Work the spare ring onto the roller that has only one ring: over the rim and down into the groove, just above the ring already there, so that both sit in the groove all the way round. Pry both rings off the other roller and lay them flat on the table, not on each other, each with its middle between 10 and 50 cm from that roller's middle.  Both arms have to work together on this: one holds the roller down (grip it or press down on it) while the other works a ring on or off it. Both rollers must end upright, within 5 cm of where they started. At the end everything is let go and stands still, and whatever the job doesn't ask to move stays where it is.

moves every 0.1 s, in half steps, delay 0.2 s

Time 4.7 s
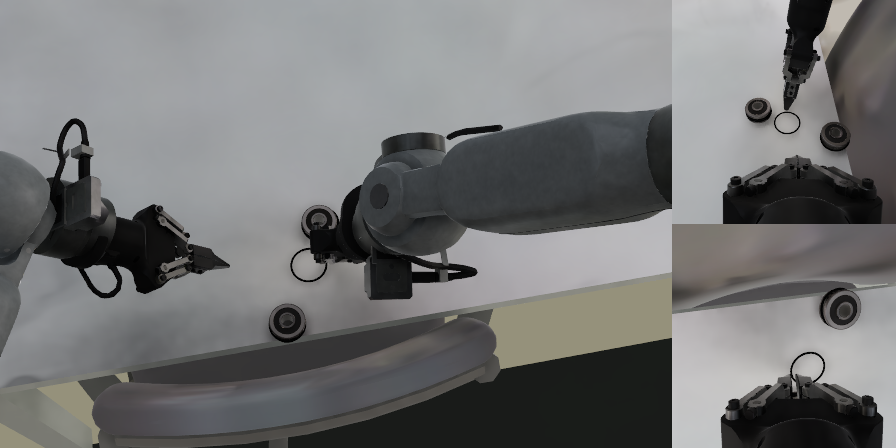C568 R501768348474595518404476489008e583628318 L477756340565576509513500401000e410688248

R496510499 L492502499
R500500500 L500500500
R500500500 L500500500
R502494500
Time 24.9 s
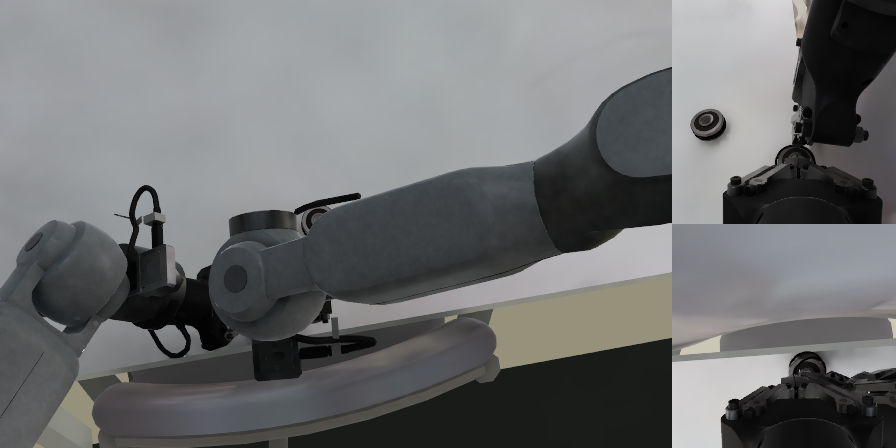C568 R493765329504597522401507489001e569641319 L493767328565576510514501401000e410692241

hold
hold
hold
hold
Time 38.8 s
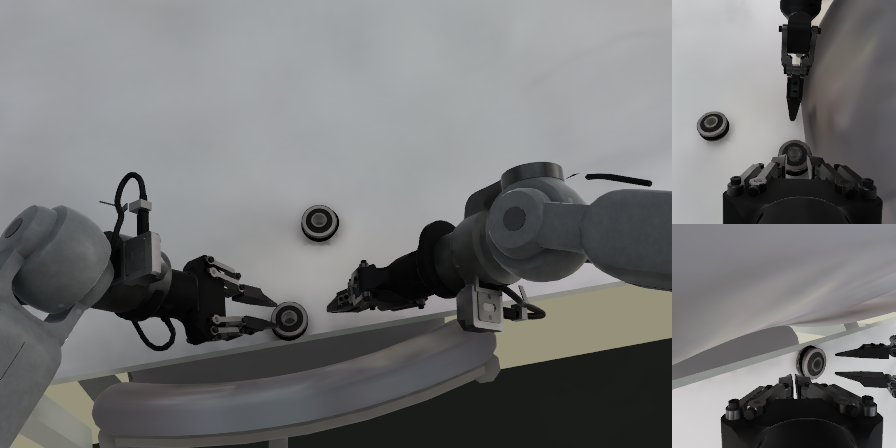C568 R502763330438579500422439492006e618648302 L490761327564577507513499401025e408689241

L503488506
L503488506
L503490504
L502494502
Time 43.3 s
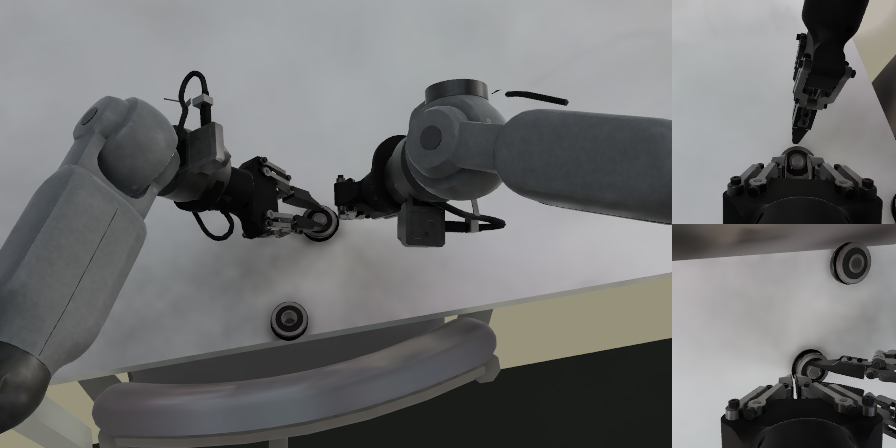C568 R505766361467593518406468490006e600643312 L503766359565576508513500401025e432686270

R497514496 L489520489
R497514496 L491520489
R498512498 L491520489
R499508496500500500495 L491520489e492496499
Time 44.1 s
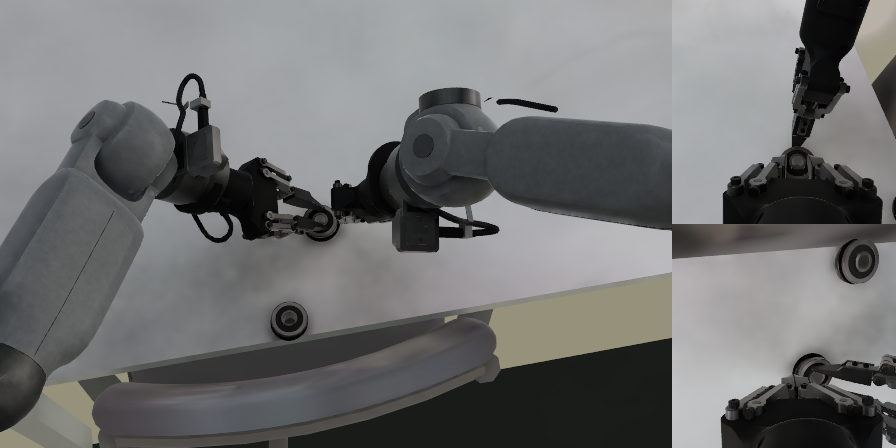C568 R505769361468593518405469490001e598645313 L503766359566575509513501401025e431685270

R499502496 L489520489
R499502496500498500504 L489520489
L489520489
R500498498 L489520489
R502494498501500496500 L489520489
R502490498502500488500 L489520489
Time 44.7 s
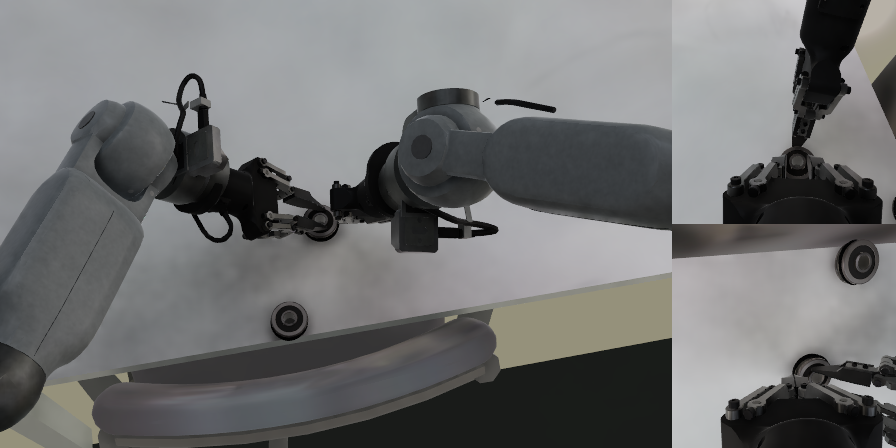C568 R505769360468593518405469489001e598645313 L503766359566575509513501401025e431685270

R500488502502500484500 L489520489
R497484504502498482500 L489520489
R497484506504498482500 L489520489
R497484506504500482500 L487520488
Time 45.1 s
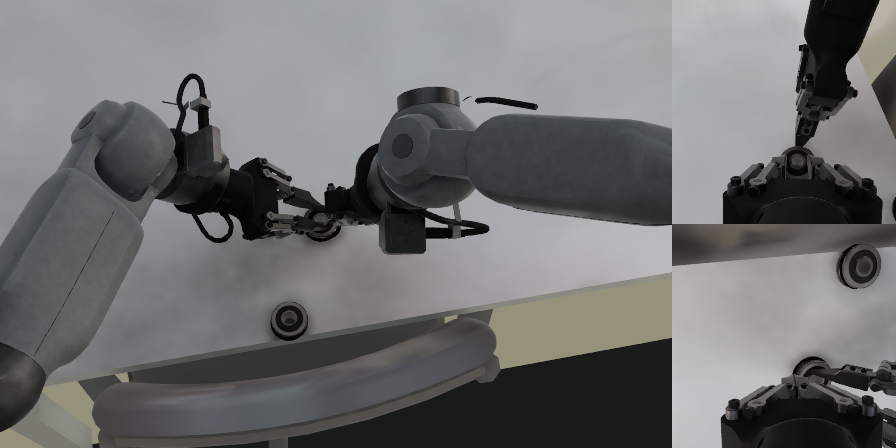C568 R505768359476595518403478489001e595644314 L504766359566574509513501401025e431685270

R497484506502500482500 L487520488
R495486505502498488500 L487520490
R493490507 L487520490
R493492507 L487520490
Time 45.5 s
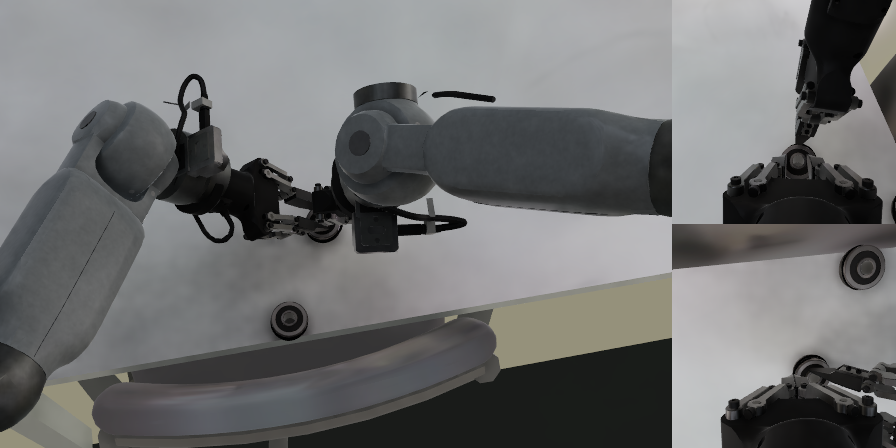C568 R506767359489597520401491489001e588642316 L504766358566574509512501401025e431685270

R495492505 L487520490
R495492505 L487520490
R495492505 L487520490
R495492505 L487520490
R497494506 L487520490
R497496504 L487520490
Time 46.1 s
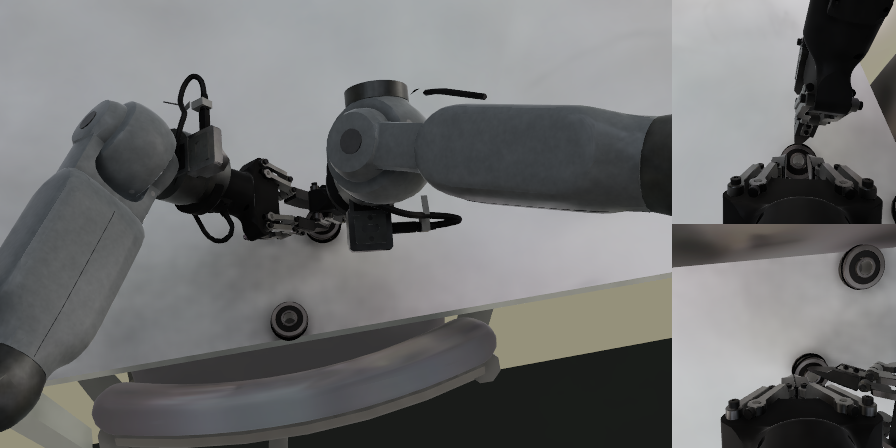C568 R505766359490597520401492488001e587641317 L504766358566574509512501401025e431685270

R497498504 L487520490
L487520490
R504504499 L487520490
R506504499 L487520490
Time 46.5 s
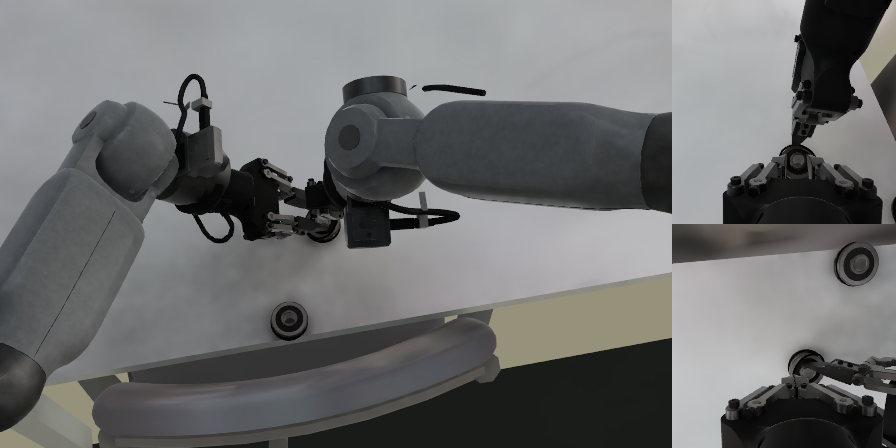C568 R504765360489597520401491488001e587641317 L504766358566575509512501401025e431685270

R504504499 L487520490
R504504499 L487520490
R504502499 L487520490
L487520490
L487520490
L487520490
L487520490
R500498498500500502500 L487520490
R501494496499500504500 L487520490
R498494498499502510500 L487520490
R494494499498500514500 L487520490
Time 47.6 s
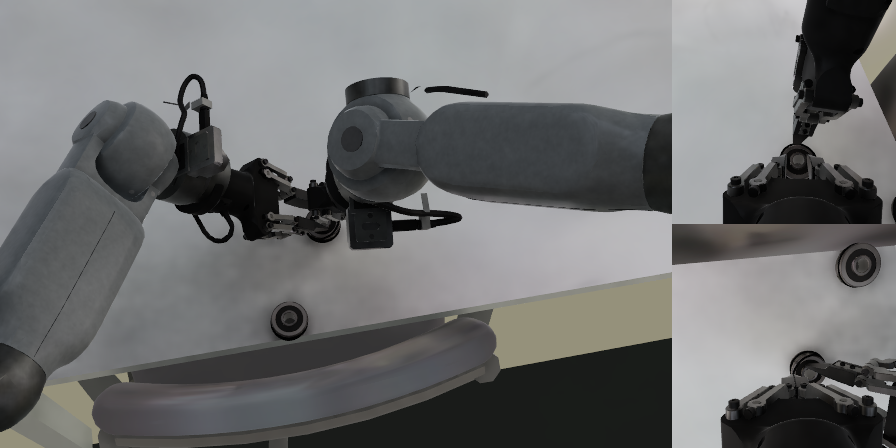C568 R505765360488597520401491488001e588641317 L504766358566574509512501401025e431685270

R494496501500500512500 L493510495
R494498497499500510500 L500498500
R493500495498500512500 L498494500
R494498499498500512500 L498488498
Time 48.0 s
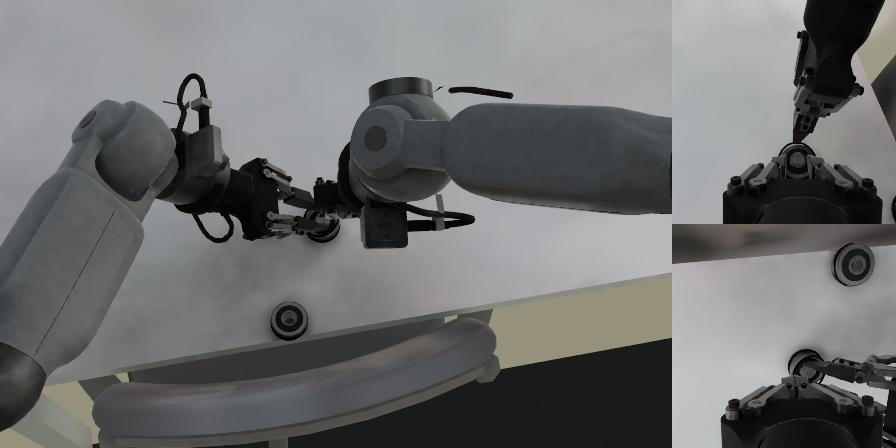C568 R504764360481596520402483489001e592641315 L503766359565575509513500401025e431685271

R496496497498500514500 L496480499
R496492499498500518500 L494474501
R500492498496500516500 L494470501
R504490501498502514500 L494472501
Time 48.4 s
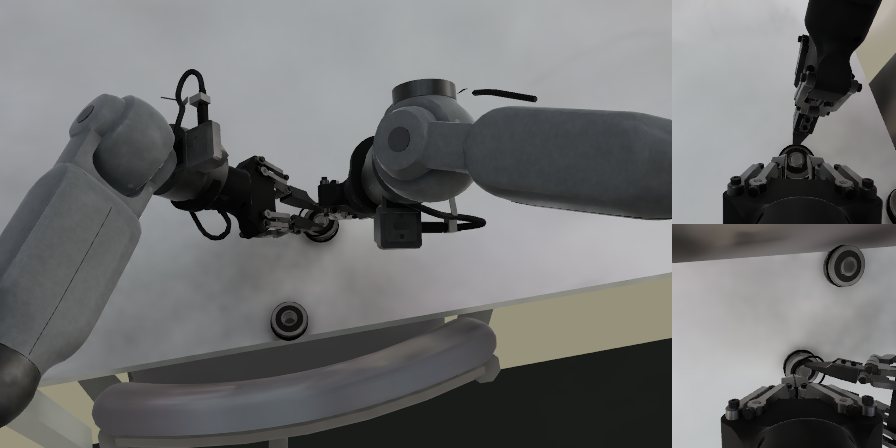C568 R503764360472594519404474488001e597642314 L502764358564576508513499401025e429684270

R500490500499502510500 L494478501
R502492498497500508500 L494486499
R498492500497498508500 L490490499
R502492502497500506500 L488490498
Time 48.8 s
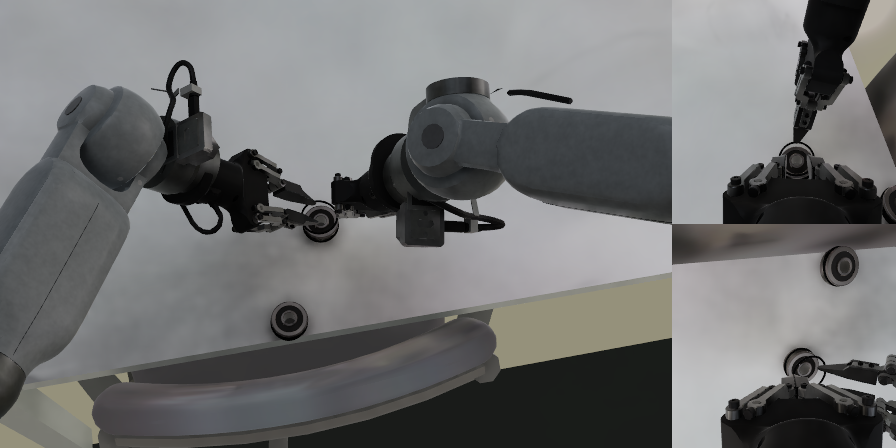C568 R504762359465592517407466490001e602642312 L501760358564576508513500401025e427683270

R504494503497500506500 L488490496
R502492502497500508500 L488490496
R501494504 L494494499
R499496504
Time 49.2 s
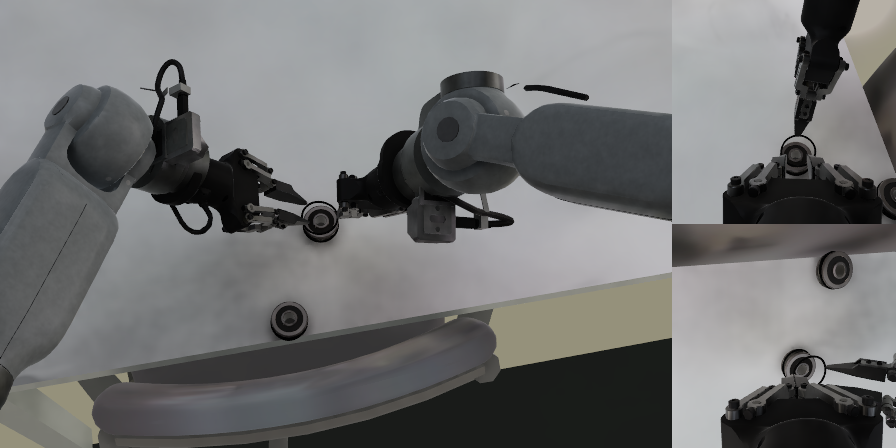C568 R505761359461591515408462490001e604642311 L498759357564576508513500401025e425683269

R496498501
R496498501 L504498499
L504498499
L502498500
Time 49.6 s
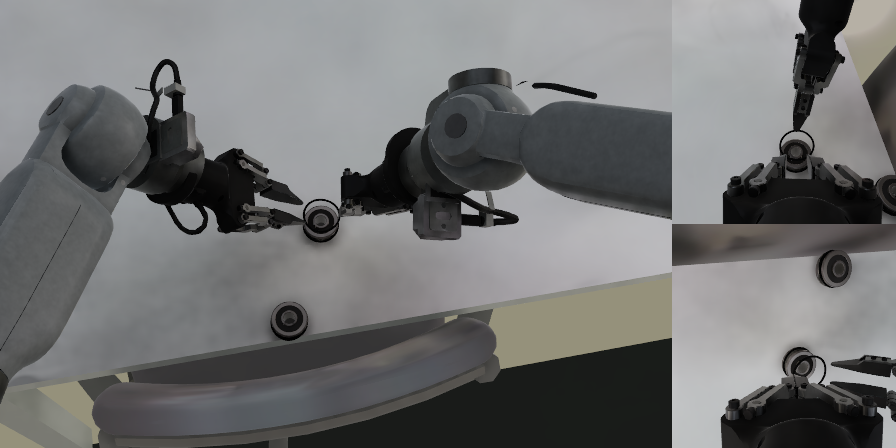C568 R505761359460590515409461490001e605642311 L497759357564576508513500401025e424683269

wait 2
R524500513497498506500
R551500529492496511500
R577504546492500511500
R554504533497502506500
R553506527497502504500
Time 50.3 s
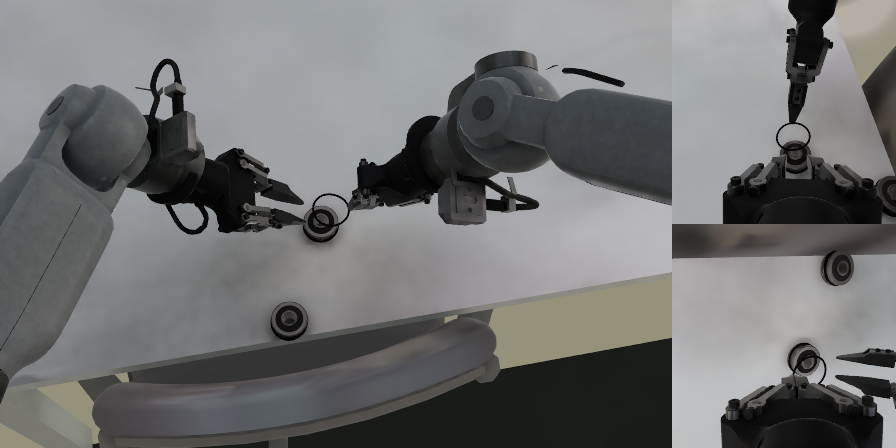C568 R509760362453588510412454488001e608642309 L497758357565576508513500401025e424683269

R557504526495498507500
R562508532497502504500e504488501
R559510526498504502500e500482502
R552506521
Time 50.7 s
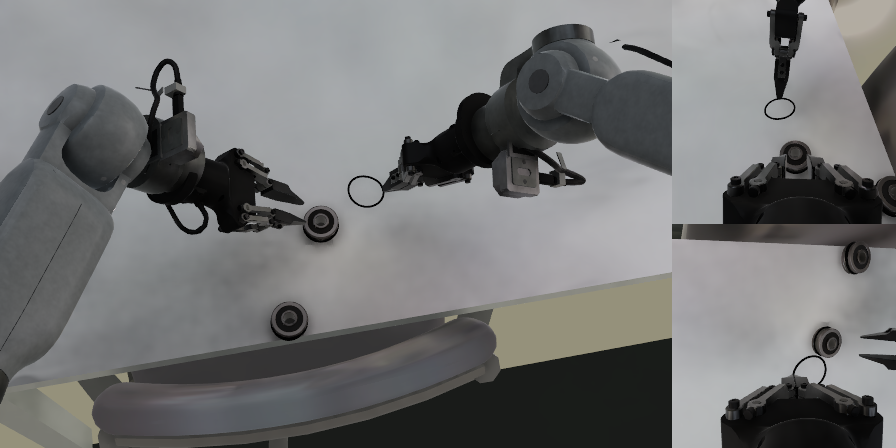C568 R520760368449585507414449489001e611643307 L497758357565576508513500401025e424683269

R538504517500500500500
R529512510500502498500
R524522505503502496500
R524526501503502494500e489490507
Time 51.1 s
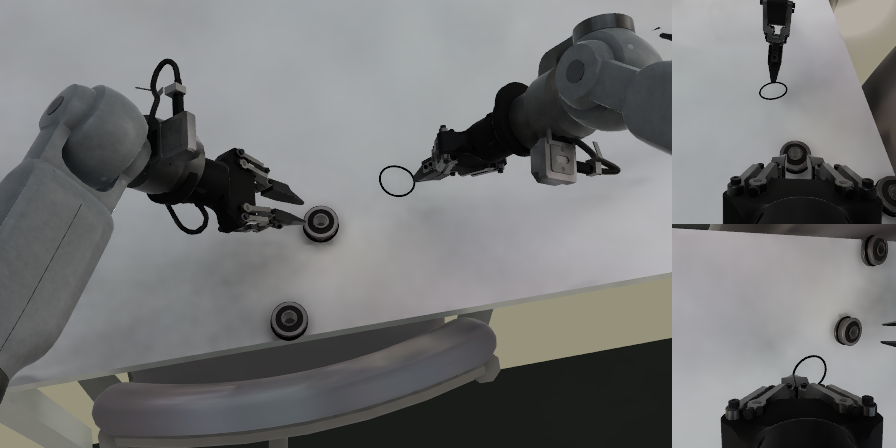C568 R528761371448585507415448490001e611641308 L497758357565576508513500401025e424683269

R520522499e487486510
R512510502
R505508505503500496500
R505510505
